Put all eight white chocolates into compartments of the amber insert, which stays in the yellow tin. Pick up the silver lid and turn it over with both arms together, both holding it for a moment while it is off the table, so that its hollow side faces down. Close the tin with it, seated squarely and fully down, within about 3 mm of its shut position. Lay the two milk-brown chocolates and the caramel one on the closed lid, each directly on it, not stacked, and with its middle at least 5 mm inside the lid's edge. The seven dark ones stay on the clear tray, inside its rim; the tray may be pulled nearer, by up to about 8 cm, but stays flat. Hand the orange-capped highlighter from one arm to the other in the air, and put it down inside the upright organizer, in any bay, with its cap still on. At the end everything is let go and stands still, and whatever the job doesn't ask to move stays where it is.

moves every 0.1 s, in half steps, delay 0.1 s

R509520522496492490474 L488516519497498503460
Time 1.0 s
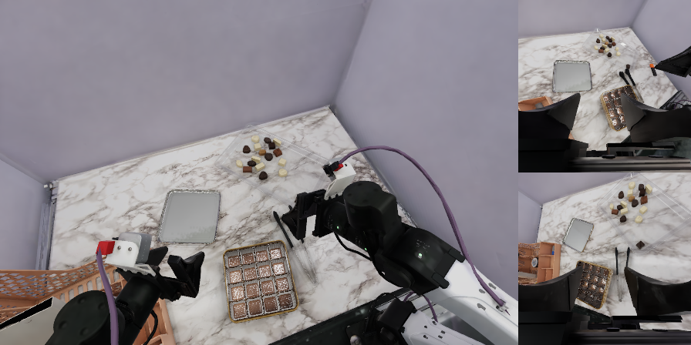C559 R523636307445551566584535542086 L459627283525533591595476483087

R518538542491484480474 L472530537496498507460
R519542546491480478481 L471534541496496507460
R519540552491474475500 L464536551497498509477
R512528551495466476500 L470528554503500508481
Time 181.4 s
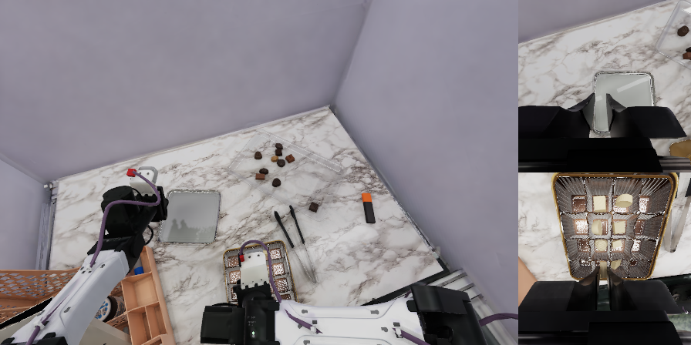C559 R497675262491588546598500520012 L424667330501553585600500498026

R494522497
R493512499
R493504499
R494502500
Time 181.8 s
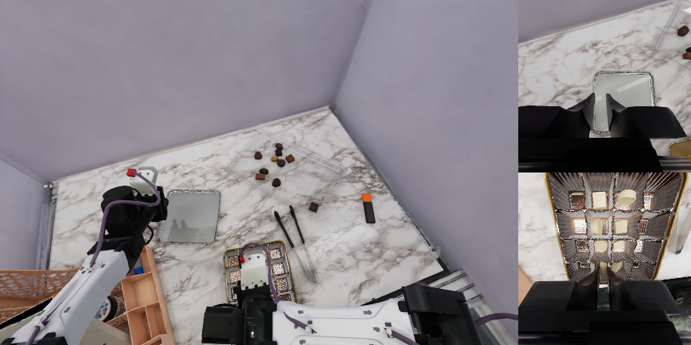C559 R497678262491588546598500520012 L424667330501553585600500498026

R496502499497500500514
R496502499499500499506
R497502500499500499505
hold
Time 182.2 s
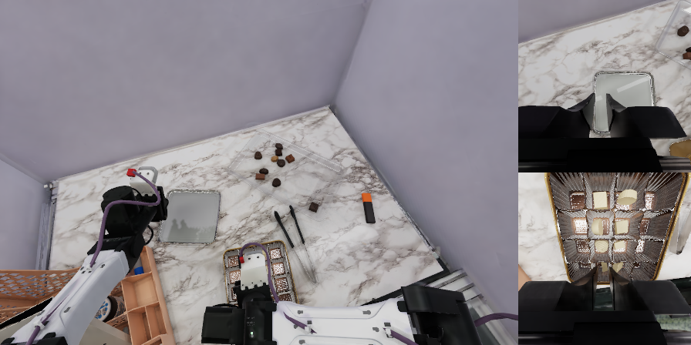C559 R497679262491588546598500520020 L424667330501553585600500498026

R496498499
R496494499
R496494499
R496480499
R497464500
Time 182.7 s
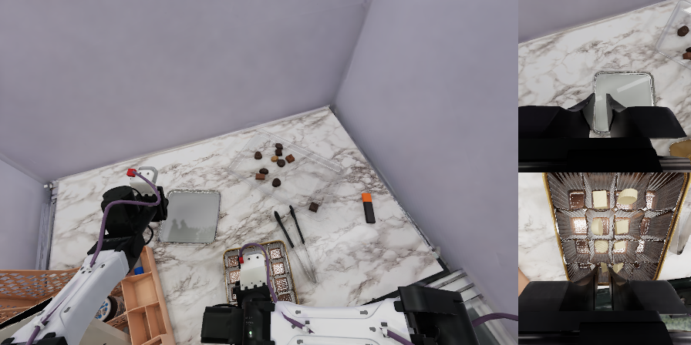C559 R497679262491588546598500520018 L424667330501553585600500498026

R501436499
R507414498
R513410504506492500538
R518414507511484500538
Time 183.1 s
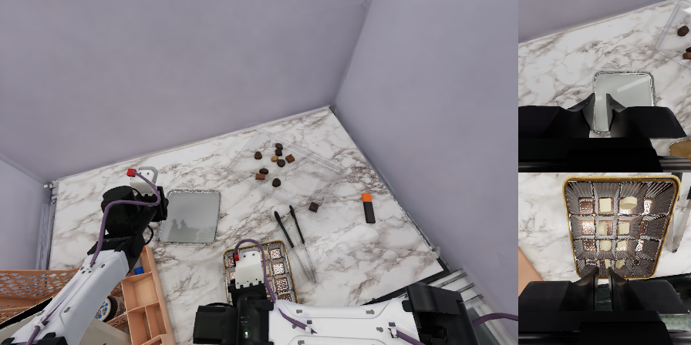C559 R494672262490588546598501520023 L424667330501553585600500498026

R526434514521474501528
R520446519528464502500
R513456527535456504500
R512466531540454505500
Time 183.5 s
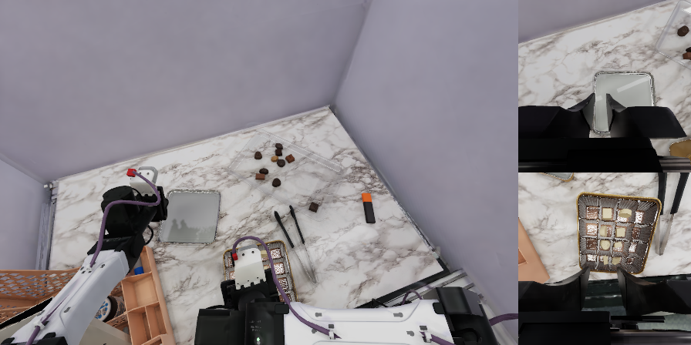C559 R496663263484585551596500529056 L424667330501553585600500498026

R506470534541452506500
R499466533543452508500
R493462533543452511500
R491460533544452512500
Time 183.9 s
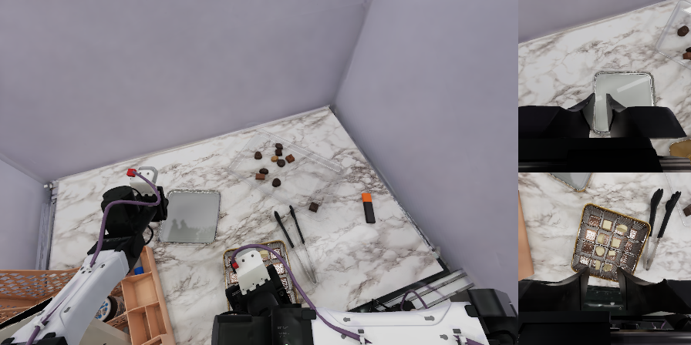C559 R498662266472576558587495549056 L424667330501553585600500498026

R491462533544452512500
R489460534544454512500
R486458531543454513500
R484456531543454516500
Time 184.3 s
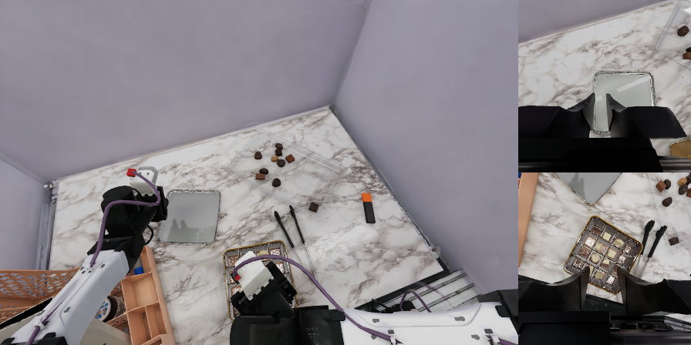C559 R499659270457566562574487566056 L424667330501553585600500498026

R484456531543452516500
R484454531543452516500
R482454530540452516500
R481454526540450516500
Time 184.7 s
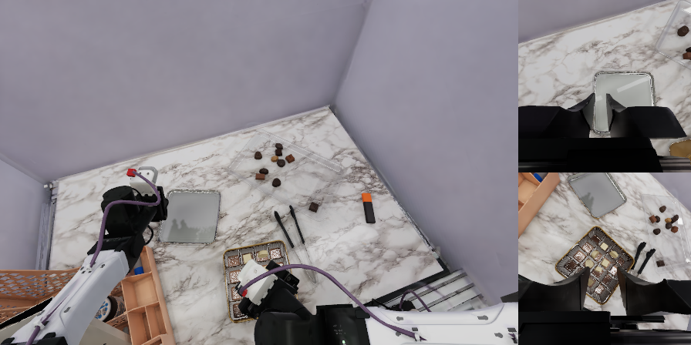C559 R500657274442553561559476577056 L424667330501553585600500498026

R479454522540450516500
R479454519540448516500
R479452519541446518500
R480450517540446519500
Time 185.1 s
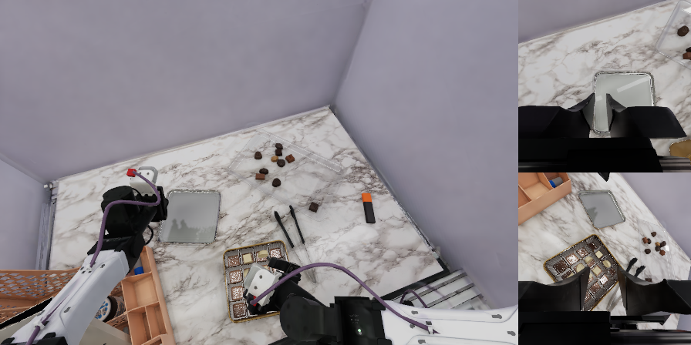C559 R500655278429543555543464583056 L424667330501553585600500498026

R480450514540444519500
R480448509541444521500
R480448506543442519500
R482448502543440519500
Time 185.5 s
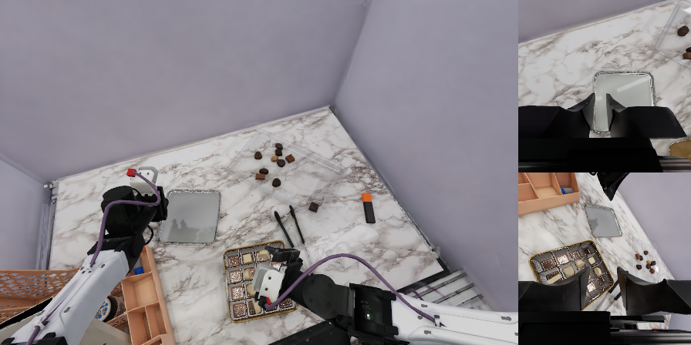C559 R500652283417534545527453584056 L424667330501553585600500498026

R482446502546440519500
R484446499546438519500
R486448495546438519500
R487448490546438519500
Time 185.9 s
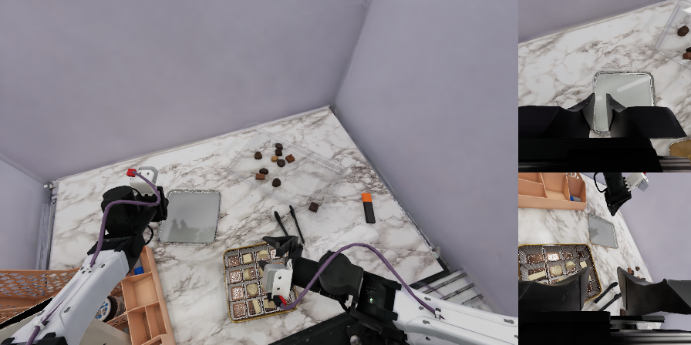C559 R500650287409526531511441580056 L424667330501553585600500498026

R487452487546436519500
R488458486547436518500
R491466486547436515500
R491460486548436516500
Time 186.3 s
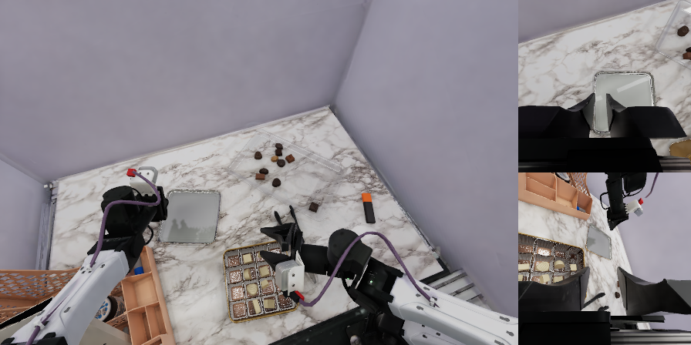C559 R500646291403519514497430571056 L424667330501553585600500498026

R491452486550436518500
R491442489550436520500
R493444485541450521500
R494456477531462516500
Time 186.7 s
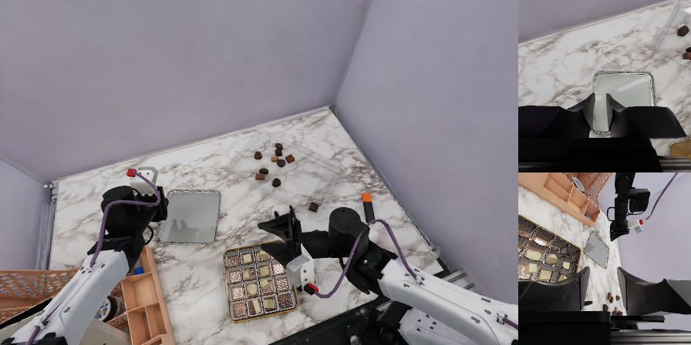C559 R499644293401515494484420558056 L424667330501553585600500498026

R497470472521474512500
R498474479516482510500
R500476486511486508500
R500478489509490508500
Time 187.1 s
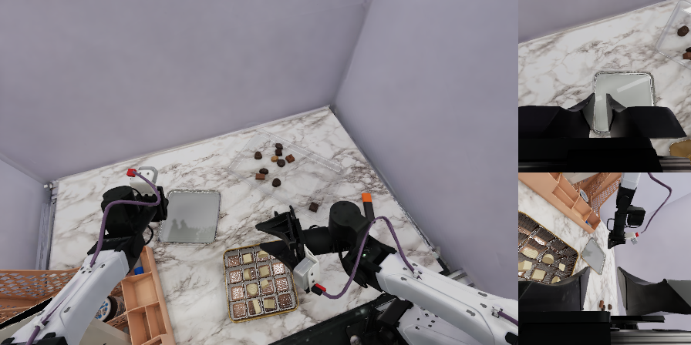C559 R499642291402513485481415550056 L424667330501553585600500498026

R500480492507492507500
R501486496506496506500
R501490499504498504500
R501492501
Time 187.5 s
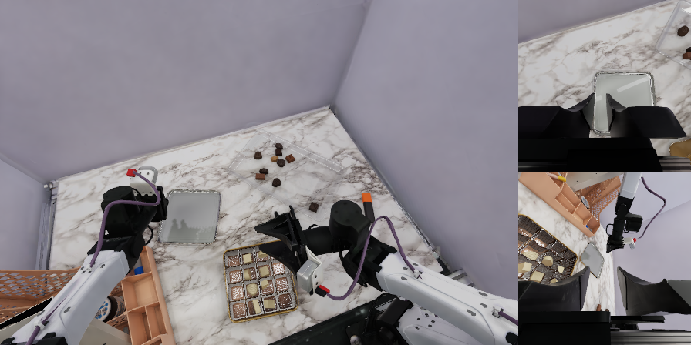C559 R498640290402511481481414547056 L424667330501553585600500498026

R501496501
hold
hold
hold
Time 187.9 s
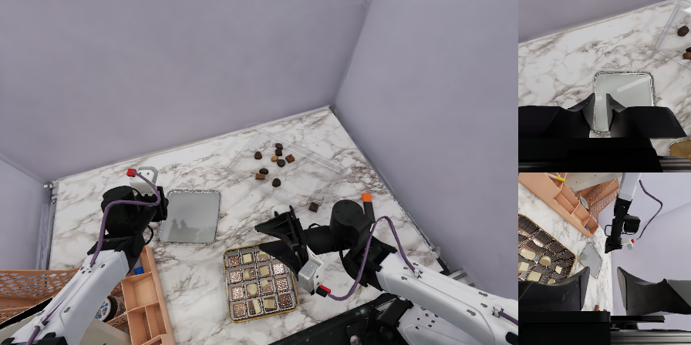C559 R498640290402510481482413545056 L424667330501553585600500498026

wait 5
L483522492
L467544485
L467544485
L472560486497502500500
L486564495
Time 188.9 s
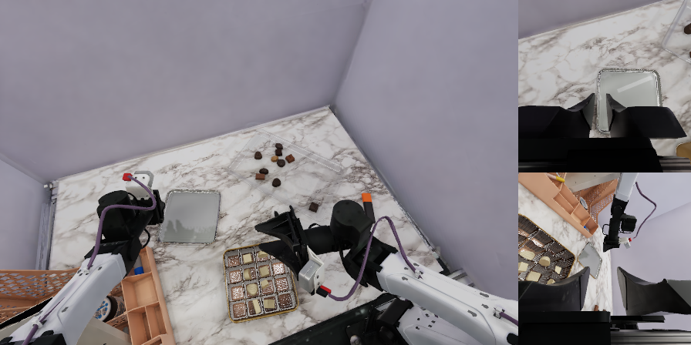C559 R498639290402510481483412545056 L420670329500553585600500500026

L497558497497506500500
L500562494
L499554496
L497542497
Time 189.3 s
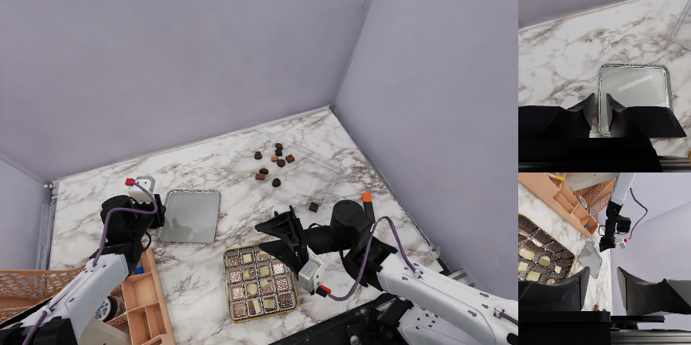C559 R498639290402510481483412545056 L420677329501554584600500499026

L496544496
L497542494
L497540494
L497540494
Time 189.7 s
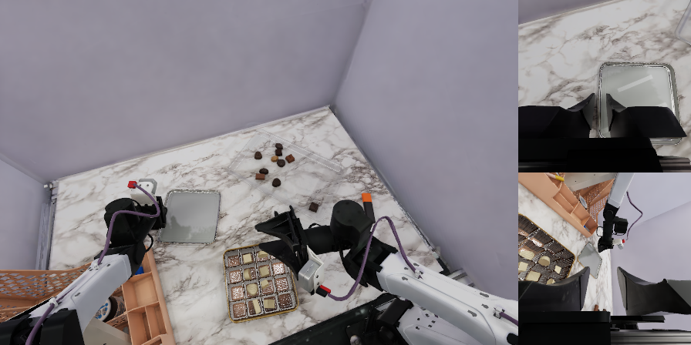C559 R498639290402510481483412545056 L420680329501553585600500499026

L497540494
L498536493
L498536493
L497534492
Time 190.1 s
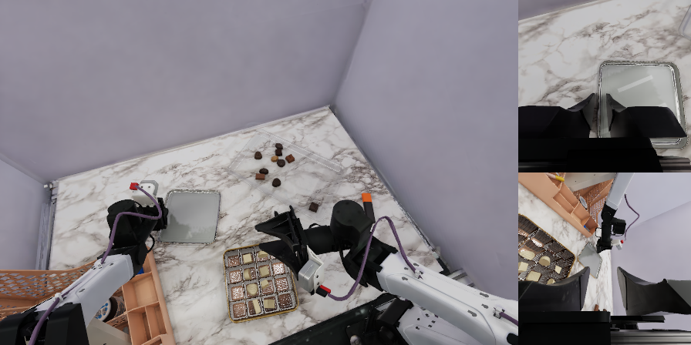C559 R498639290402510481483413545056 L419682329501553585600500499026

L498530493
L498528490
L498526490
L498526490
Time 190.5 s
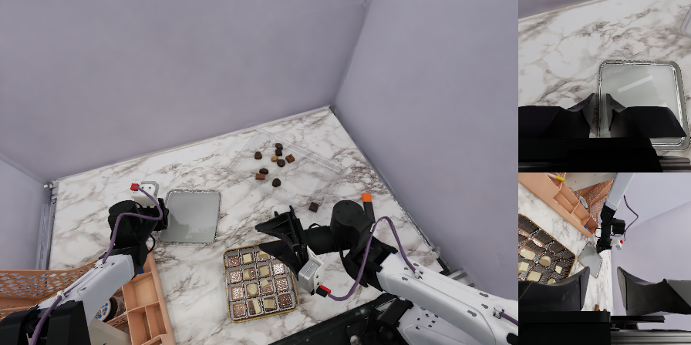C559 R498640290402510481482413546056 L419683329501553585600500499026

L498526490
L498524490
L498516493
L499504499
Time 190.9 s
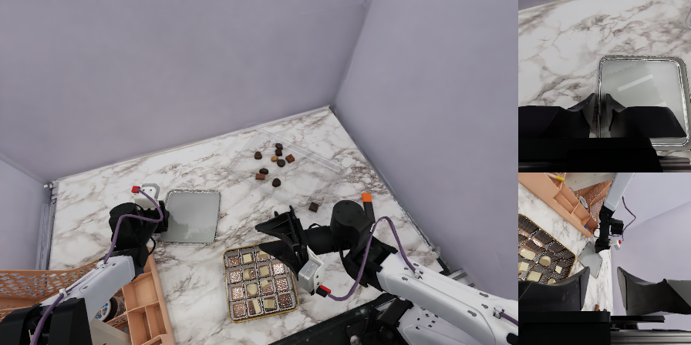C559 R498640290402510481482413546056 L419686328502554584600500498026

hold
hold
hold
L500502500500500500474
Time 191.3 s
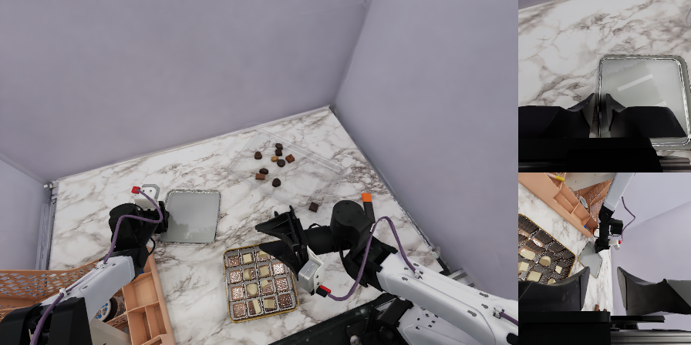C559 R498640290402510481482413546056 L419686328502554584600500498026

L500502500500500500474
L500502500500500500483
hold
hold
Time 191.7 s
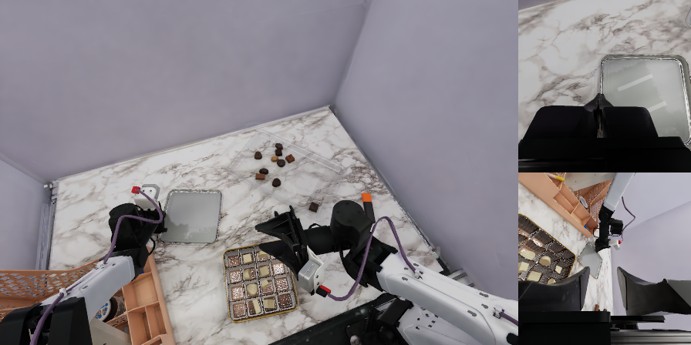C559 R498640290402510481482413546056 L419686328502554584600500498002

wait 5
L500472500
L500444500
L501416499
L501390499
L506368497500498500498
L509350503503498500498
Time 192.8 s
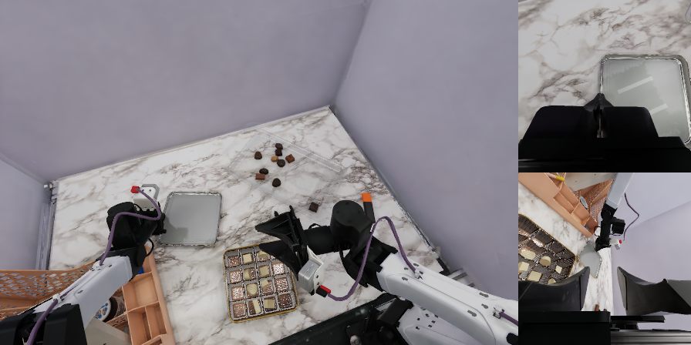C559 R498640290402510481482413546056 L420684326503558581600499498002

L518350495501498499498
L527358484497498497498
L540378464487498493498
L554394450480498489498
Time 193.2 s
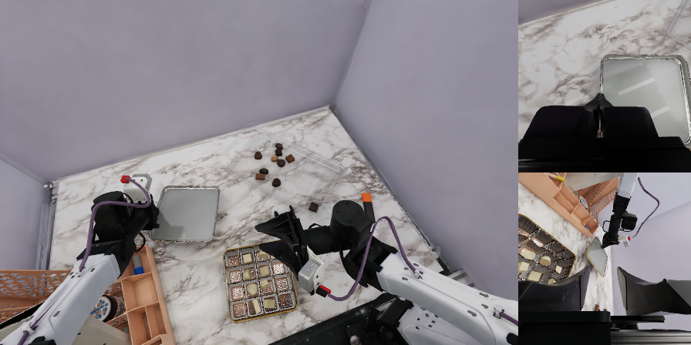C559 R498640290402510481482413546056 L420670324503561579600499498002

L564406437476498488498
L568416427472496486498
L556426437477496489498
L554428436476494488498
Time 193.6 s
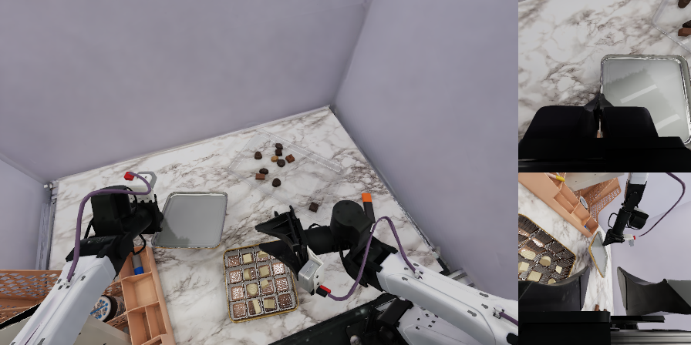C559 R498640290402510481482413546056 L428664316507571570600494497002

L550432437479494488498
L550430437479494488498
L539432454489494492498
L535430461491494492498
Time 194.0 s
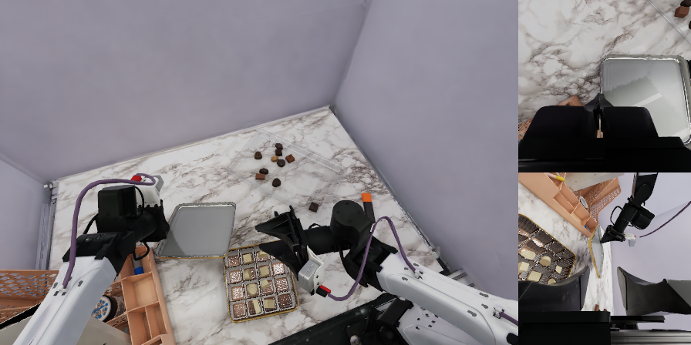C559 R498640290402510481482413546056 L435662308510581558599488499002

L532434467496494493498
L531434468496494493498
L531432474497496494498
L527430478500496494498
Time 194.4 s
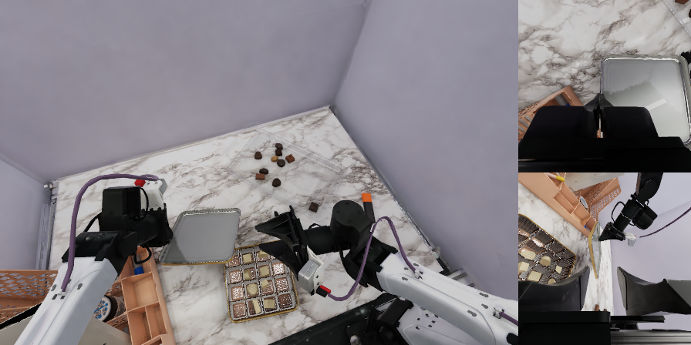C559 R498640290402510481482413546056 L438661303512585552599486501002

L524432481501496496498
L522436480501496496498
L525438480
L524436481504498496498
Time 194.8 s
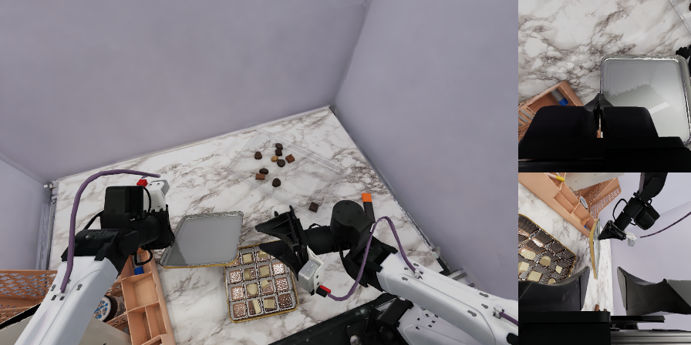C559 R498640290402510481482413546056 L440660300513587547599484502002

L520434488507498496498
L515436493508496497498
L513436498511496497498
L513438498511498497498
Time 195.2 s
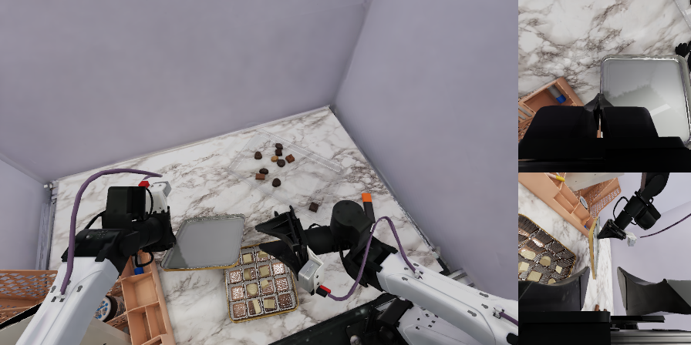C559 R498640290402510481482413546056 L442660299513588545599484502002

L513438498511498497498
L511438500511498497498
L511444500511498497498
L507460501508498500498
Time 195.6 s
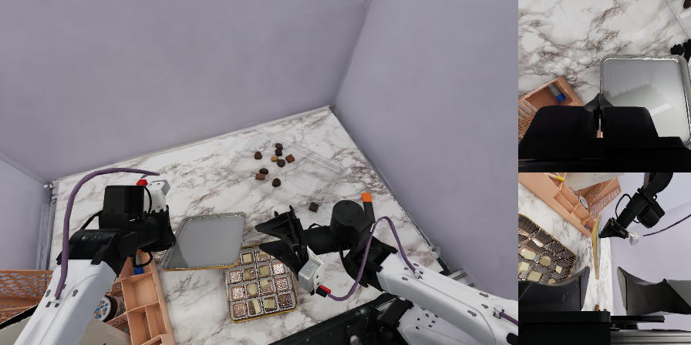C559 R498640290402510481482413546056 L443655299514587548599483503002

L504488499
L500510497
L499518499
L496518501
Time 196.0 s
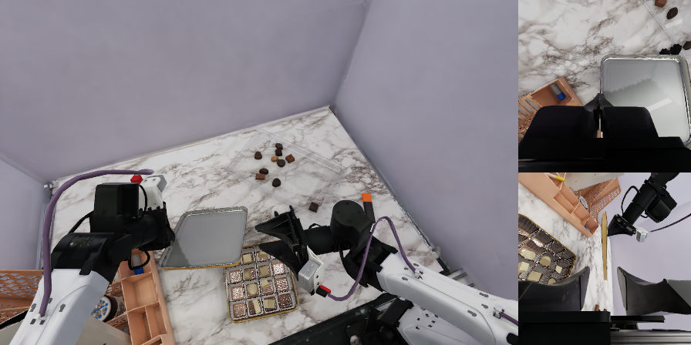C559 R498640290402510481482413546056 L444650299514585551598482502002

L496516501
L497516503
L497516503
L499514501
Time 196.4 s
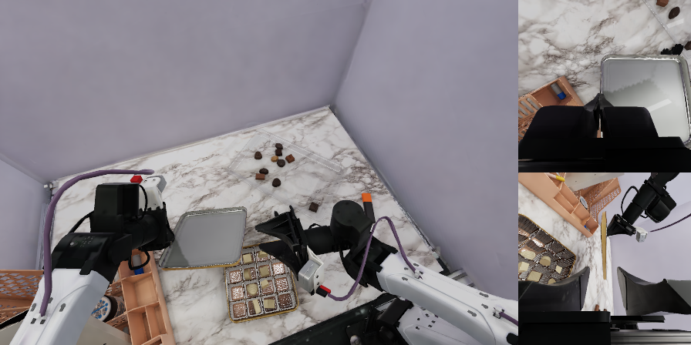C559 R499640290402510481482413546056 L443650298513585551598483503002

L499510501
hold
hold
hold
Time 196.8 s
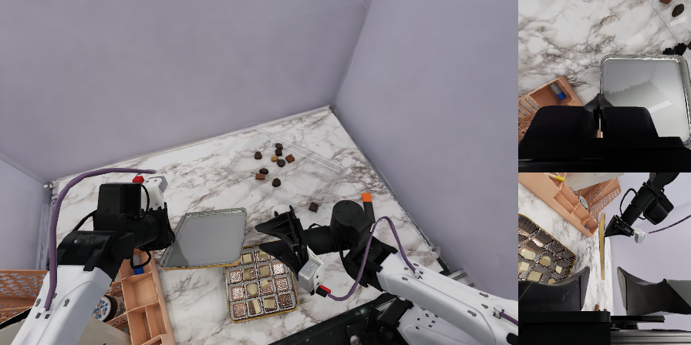C559 R499640290402510481482413546056 L443652299513586550599483503002

R483502497500500500495
R466502495500500500495
R452504492
R446502492
R455490501
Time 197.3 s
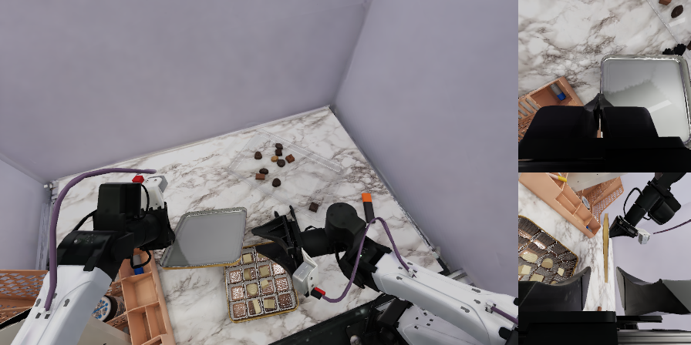C559 R495643289403512480480414547051 L443651299513585550599483503002

R459478508504502507500
R462472510506502508500
R462474508506500508500
R466476503506500508500
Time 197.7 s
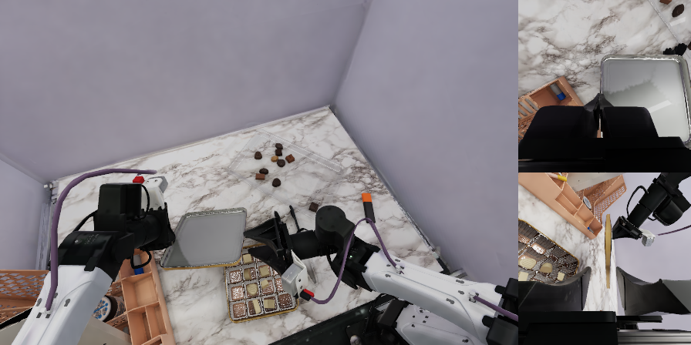C559 R491644288403512480479415548051 L443652299513586550599483503002

R467476502506500508500
R467474502506502508500
R465474502504502507500
R470474502504500507500
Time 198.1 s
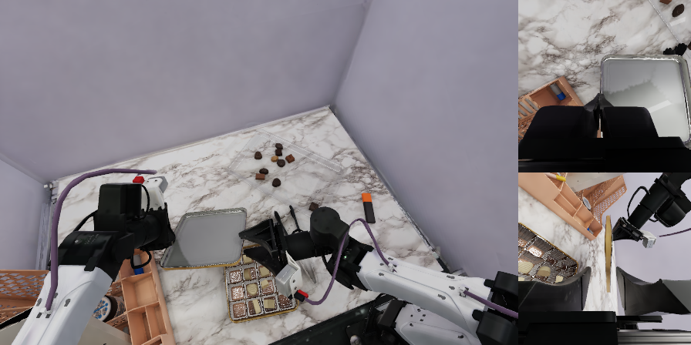C559 R489644288403512480480415548051 L443652299513586550599483503002

R476474505504500507500
R483476506504500507500
R483478506506500506500
R485478504506500506500
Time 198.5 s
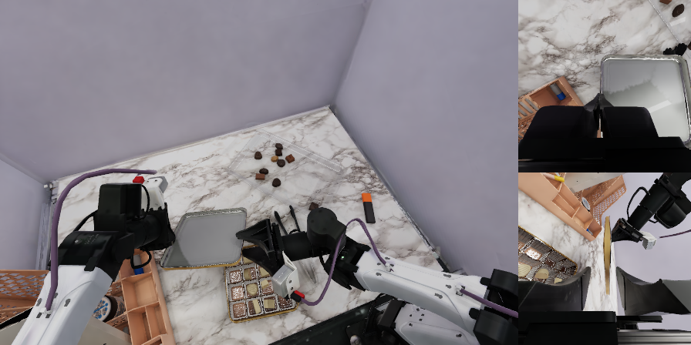C559 R487644288403512481480415548051 L443652299513586550599483503002

R485478504506500506500
R486482503506500506500
R492488500
R494494500
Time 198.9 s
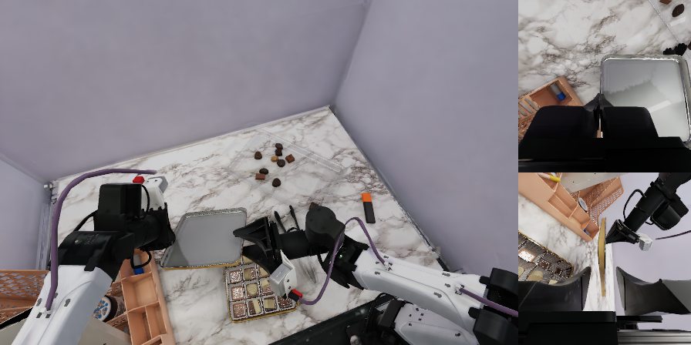C559 R486642288402510481482413546051 L443652299513586550599483503002

R497496500
hold
hold
hold
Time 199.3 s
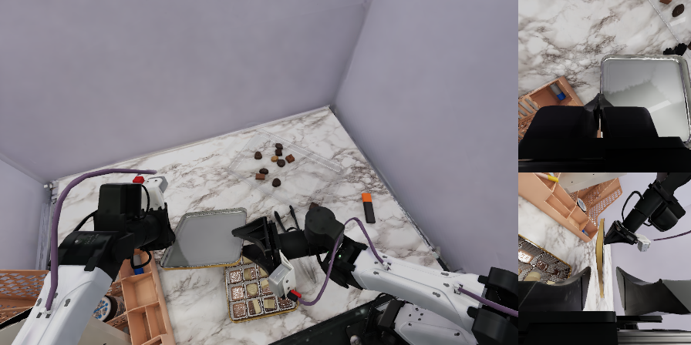C559 R485641288402510481482413546051 L443652299513586550599483503002

R500502500500500500460
R501502499500500500460
R501502499500500500460
R501498499500500500487
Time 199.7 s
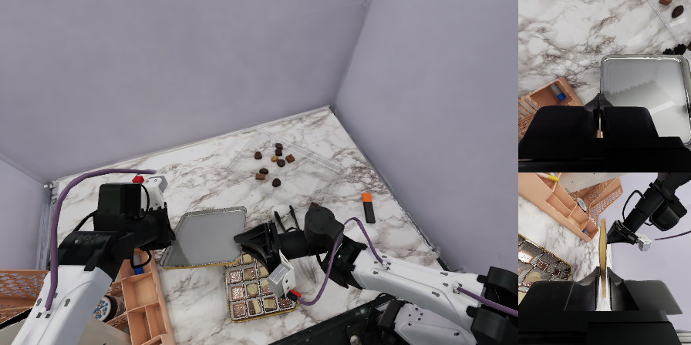C559 R485641288402510481482413546013 L443652299513585550598483503002

R501498499500500500489
R501498499500500500489
R501498499500500500489
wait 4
R501494504489502500490 L500502497487502499498
R502492507477504500490 L499504499476504499498
R500488511462508499490 L500504500460508498498
